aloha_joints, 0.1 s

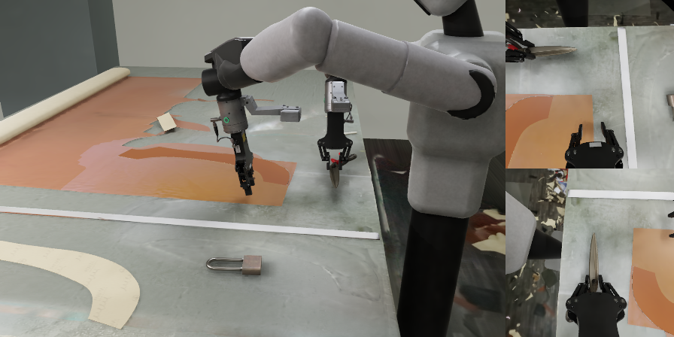R joints 69 55 -75 -127 25 53 63, 259 -52 52, -10 39 -91, 98 22 -2, 23. L joints -110 23 128 -74 -24 -43 -72, 430 128 50, -20 -3 -98, -16 99 1, 47. Camera 81 1099 522, 31 -87 -39, -94 -33 -1
[-1.912, 0.407, 2.227, -1.299, -0.413, -0.749, -1.264, 0.66, 1.196, 0.966, -1.314, -2.216, 0.435, 0.926, 1.100, 0.32]

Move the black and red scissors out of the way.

[-1.912, 0.407, 2.228, -1.299, -0.413, -0.749, -1.264, 0.65, 1.235, 0.971, -1.318, -2.225, 0.462, 0.930, 1.093, 0.00]
